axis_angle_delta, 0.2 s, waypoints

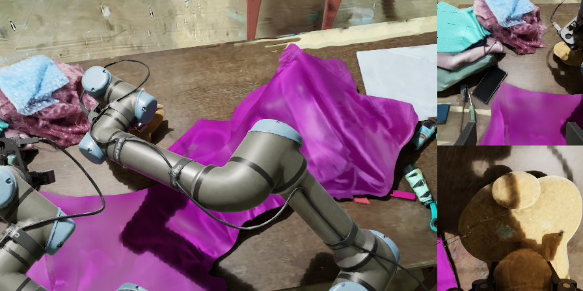R 686 109 86, 13 -22 -97, 86 51 0, 46. L 372 365 445, 50 3 -87, -1 -100 -3, 87. Camera -308 68 1720, 47 -10 -88, -20 -98 0

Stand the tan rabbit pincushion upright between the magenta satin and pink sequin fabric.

right position: 0.0 -0.1 -0.8; rotation: -0.40 0.05 0.92 0.1; gripper: 0.6
